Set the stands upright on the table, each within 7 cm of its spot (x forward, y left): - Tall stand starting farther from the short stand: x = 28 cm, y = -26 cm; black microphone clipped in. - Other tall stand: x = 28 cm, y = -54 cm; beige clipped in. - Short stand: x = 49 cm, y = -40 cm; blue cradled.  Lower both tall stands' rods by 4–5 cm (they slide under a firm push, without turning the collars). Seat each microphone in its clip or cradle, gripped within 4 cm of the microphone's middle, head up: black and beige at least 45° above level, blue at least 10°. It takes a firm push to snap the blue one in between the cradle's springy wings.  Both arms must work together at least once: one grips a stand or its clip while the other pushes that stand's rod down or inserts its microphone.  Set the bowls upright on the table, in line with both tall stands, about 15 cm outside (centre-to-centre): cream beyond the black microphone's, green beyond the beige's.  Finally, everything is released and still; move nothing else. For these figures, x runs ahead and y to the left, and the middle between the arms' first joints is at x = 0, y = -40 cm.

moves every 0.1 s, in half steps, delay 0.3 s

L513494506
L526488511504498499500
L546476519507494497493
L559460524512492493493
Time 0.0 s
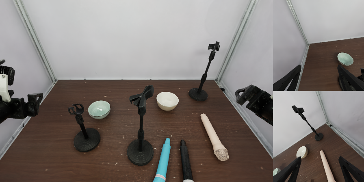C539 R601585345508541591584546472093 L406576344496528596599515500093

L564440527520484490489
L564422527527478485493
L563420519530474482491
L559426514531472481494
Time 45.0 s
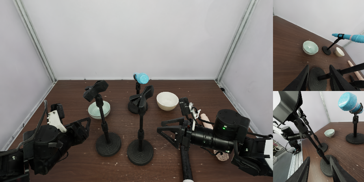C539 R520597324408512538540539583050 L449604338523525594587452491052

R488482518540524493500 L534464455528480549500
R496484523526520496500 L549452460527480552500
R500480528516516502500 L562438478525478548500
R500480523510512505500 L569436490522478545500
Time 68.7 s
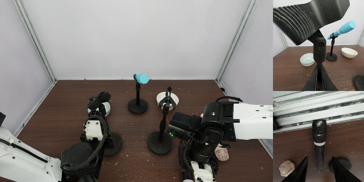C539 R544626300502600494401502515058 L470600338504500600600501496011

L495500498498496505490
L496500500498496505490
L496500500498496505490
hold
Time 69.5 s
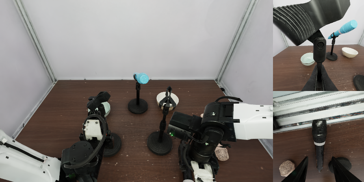C539 R544626300502600494401502515058 L469600338504501600600501496011

hold
hold
hold
R499512498 L502500499501502502540
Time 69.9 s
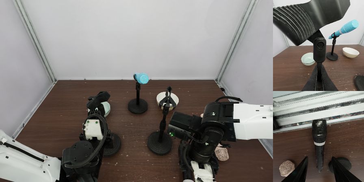C539 R544626300502600494401502515058 L469600338502501600600501498011

R499524496 L501500497501502502540
R499542496 L501500497500502500534
R502556493 L506494498502504493500
R499564492 L506494498502504489500
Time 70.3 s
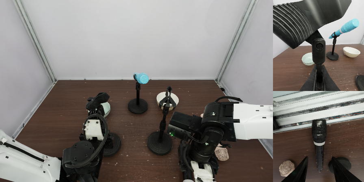C539 R544626300501600494401502515058 L468601338501502600600505499031

R497566493 L506492498502504489500
R493558494 L504492483502504489500
R492548497 L505494468503504490500
R492534497 L501492446501508491500
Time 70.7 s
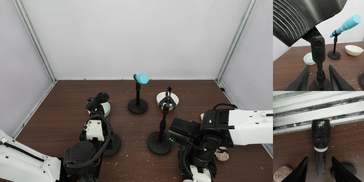C539 R545633300502600494401503515058 L468601338500502600600508499049

R494528496 L495490431501510491500
R498520494 L484482437501516491500
R500516494 L477474451502524489500
R502514493499500496494 L474474476501534487507
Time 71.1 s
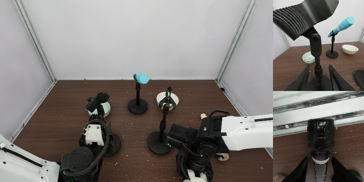C539 R544639300501600495401502515058 L469602333505502600600507495049

R505512492499500496494 L480474493502544489507
R505512492498500494492 L492478501502552489508
R505512492 L500484506503554492500
R506512493499500496494 L508494505503554497506
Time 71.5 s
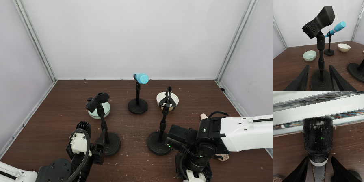C539 R544640300500600495401500515056 L465599326516501599599504484053

R505508496 L515498501504556499500
R504504499499500498460 L518500497502556499506
R500498500500500500460 L518500495501554497500
R498498501500500500465 L519498493501554497506
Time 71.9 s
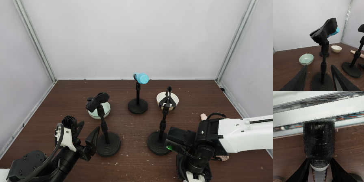C539 R544641299502600494401502515048 L461596328535498594594500465061

R498498501500500500466 L518500491501552497500
R498498501500500500466 L517502489501552497506
L516498487500552496500
L516496485500552496505
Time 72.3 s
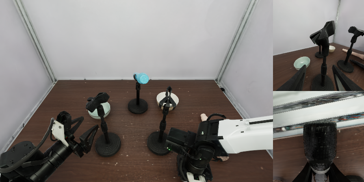C539 R545642299502600494401503515035 L459595330552496585585500448067

L514490482500550494500
R496480501 L511488479500550494500
R496464501 L508486477500550494500
R496444501 L505484479500550496500
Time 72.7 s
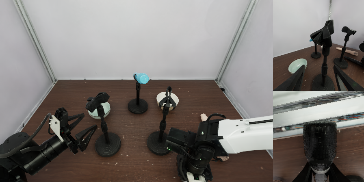C539 R545642299502600494401503515035 L459595332566496575575500434073

R498430501 L502478478502550495500
R504424499 L503470480502552495500
R507422497 L504460483504554494500
R509442496 L505440490508556493500
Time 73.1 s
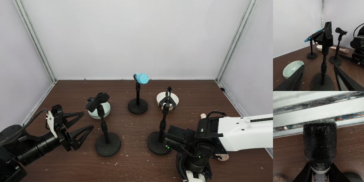C539 R544639299502600494401503515035 L457595333577496563563499422074

R511462496 L503430490510558492500
R511478496 L503424492509558495500
R507482497 L502422495509558496500
R504482499 L504430494506554500500
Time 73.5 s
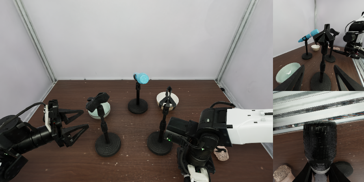C539 R543630299502600494401503515035 L455593334588496548547496412074

R500482500 L503442497504546500500
R501484502 L503464490501532502500
R499486503 L500480489501522502500
R498494501 L499488492500512500500
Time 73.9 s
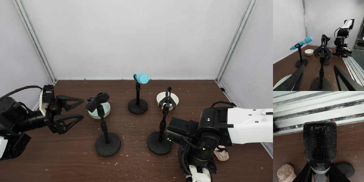C539 R544630299504600493401505515035 L455583336596492526526499403074

L497490499500506500500
L498490505
L498490507
L498490507
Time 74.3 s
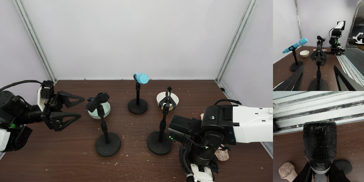C539 R544628299502600494401503515035 L456580334599493515515499401074

L498494505
hold
hold
hold
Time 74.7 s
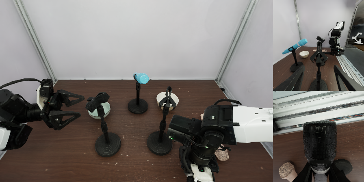C539 R544628299502600494401503515035 L456579334599492514514500401074

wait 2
R481486495498508505490 L513500501
R463470488495516510490 L525500503502502499500
R436442480490532519490 L541500506
R419422469482544526490 L551502510500502500500
R410410466475554529490 L551504510
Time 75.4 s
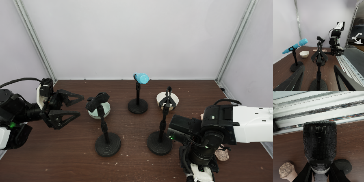C539 R543627299501600494401502516035 L456579334599492514514499401074

R406404468468560529490 L546504512
R403402475464562529490 L535506512
R400400481462564530490 L526506511
R399400488460564530490 L517506511
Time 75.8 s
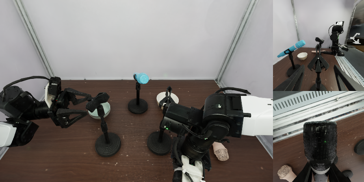C539 R530614297484598492406488533035 L462578334599492510510500401074

R397398495458562531490 L512506508
R391398508457560534490 L508508505
R388396520458560536490 L508506503
R385398540461558537490 L507506502501498502495
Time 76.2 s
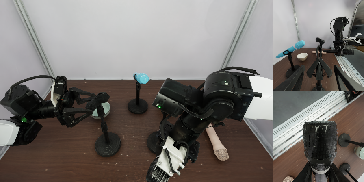C539 R515597297465593487423480560035 L465578336599492512512499401074

R382396556462558540490 L507504502500500500495
R382394578465558543490 L504502500500500500494
R388394593469556546490
R399398610470554546490
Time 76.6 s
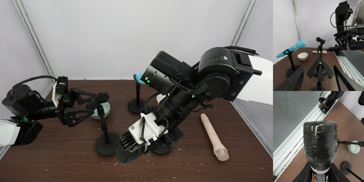C539 R500582301448584484445481581035 L466579336599492513513499401072

R407400620473554547490 L501496497
R422416625478548543490 L501496497
R433430627481544540490
R447450606485534534490 L497498499502500499490
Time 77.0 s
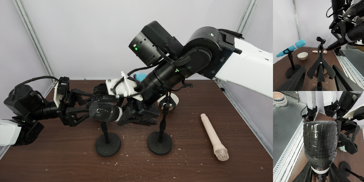C539 R486568314431572491472485595035 L466579336599493513513498401068

R455462590487528528490 L496500500502500499490
R469472557493516522490 L495502498502500499487
R477470535497508520490 L493504498502500499493
R484470519500504517490 L491504499500500500488
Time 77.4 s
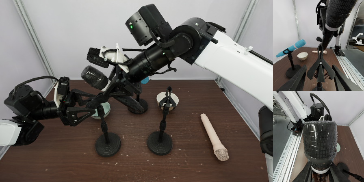C539 R478562331421562502496492600035 L467579336599493513513499401062

R487470516502502516490 L490506497500500500489
R489472515504502516490 L490508495502502499484
R489472517506502515490 L487508494502500499489
R491474514505500513490 L487508494502500499484
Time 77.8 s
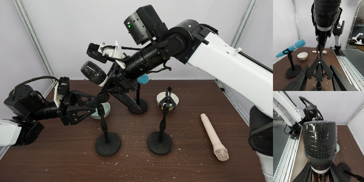C539 R476562335420560503501495600035 L467579336599493513513499401052

R495478510504500509490 L484508493502500499489
R498482505503500507490 L487506494502500499483
R498486501 L487506494502500499488
R499490498 L489504494502500499491
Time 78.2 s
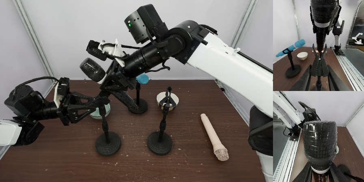C539 R475560337418557504502495600035 L466580336599493512512499401036

R501494497 L491504493502500499495
R503498497 L491504493502500499495
R503498497 L489504494502500499495
R503498497 L492504495502500499473
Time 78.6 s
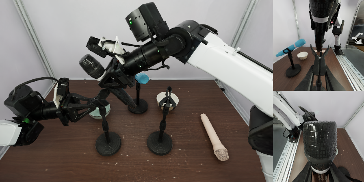C539 R474559338416554505502494600035 L466580336599493513512498401027

R503498497 L494504496
R503498497 L499502496
R503498497 L499502496
R503498497
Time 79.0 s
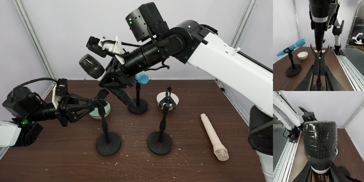C539 R474559338416554505502494600035 L465581336599493513513499401027

R503498497
R503498497
R504498499
R504498499
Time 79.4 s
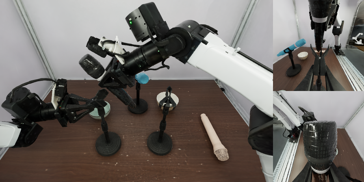C539 R474559338416554505502494600035 L465581336599492513513499401027

hold
hold
hold
hold
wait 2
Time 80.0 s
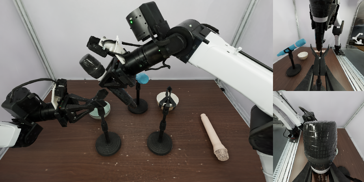C539 R474558337416554505502494600035 L465581336599492513513499401027

R496506500502502499490
R490510497
R481518496503504497490
R473524496503504497490
R461528494504504499490
R455532496
R456534504
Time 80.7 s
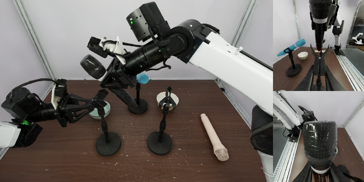C539 R475559337417555506503494600035 L465581336599492513513499401027

R458542508
R458548512
R455552511
R454556509
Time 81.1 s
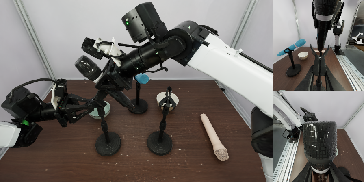C539 R472558335416554507503492600035 L465581336599492513513499401027

R454552509
R456544508
R460534507
R464530507
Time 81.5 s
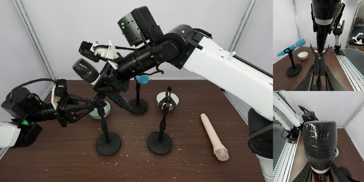C539 R470561335417555507504492600035 L465581336599492513513499401027

R469526508
R471524509
R471526509
R471526509
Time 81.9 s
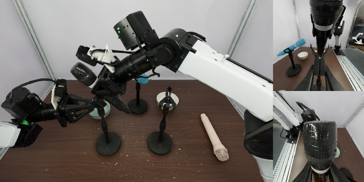C539 R468563335417556507504493600035 L465581336599492513513499401027

R475526508
R482518505
R494504500
R500494500
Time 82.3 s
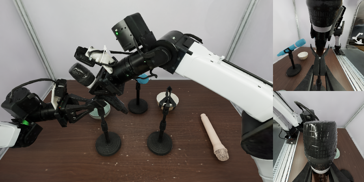C539 R466565336417556508504492600035 L465581336599492513513499401027

R502490499
R502492499
R504494499
R504494499
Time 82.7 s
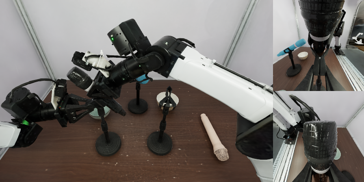C539 R464567336417556508504492600035 L465581336599492513513499401027

R504498499
R504498499
R504498499
R504498499
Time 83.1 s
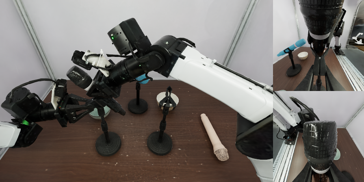C539 R464566336417555508505492600035 L465581336599492513513499401027

R504498499
R504498499
R504498499
R503498497
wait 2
L500500500500500500537
L500500500500500500537
L500500500498500501534
hold
R501498497500500500522 L498498501493500498500
R503498497500500500522 L498494501
R503498497500500500521 L483494500
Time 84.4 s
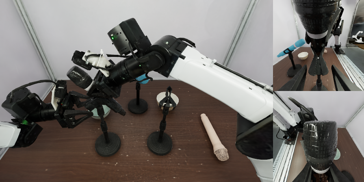C539 R464567336417556508505492600035 L465581335599493512512502401063

R503498497 L468496500
L442494501497498497500
R502504499 L428494498497498499500
R513500499 L424482508493492498500
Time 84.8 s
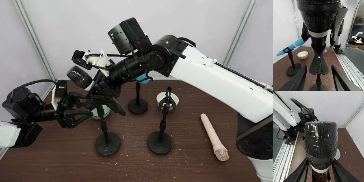C539 R465566336417555509505492600055 L464582336599493513513499401063

R525492499 L425474516489488500500
R554478507499502498500 L439460532484484498500
R577458517502504499500 L451450545480478497500
R602456542500510500500 L467446564473474496500
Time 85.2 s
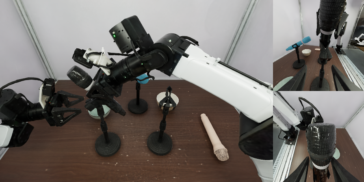C539 R466565336417556509505492600055 L452582339598494519519495402063

R618460572502516499500 L476444576467470493500
R627486597499522498495 L481446584464464495500
R625506608499526496495 L481452591459460494500
R622522610499526496493 L483452588460458496500
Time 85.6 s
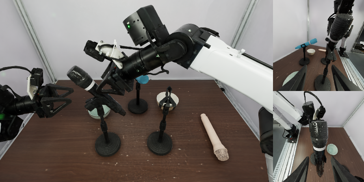C539 R476559337417555511508492599055 L445575345595494529528488405063

R617520609501526497500 L484454581463458499500
R615522608503526501494 L487462567468462500500
R616520607506526504500 L491468555473468502500
R609538604508528503494 L496480534484478502500
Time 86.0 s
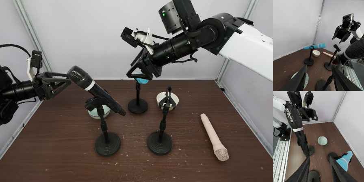C539 R497558352421557523523494597049 L441567357589498546543472414063

R602550602510528503500 L498486518493486503500
R584578594509530501500 L501490508499492503500
R570596593510530498500 L505484502
R556618583512532498500 L506478500507500502500
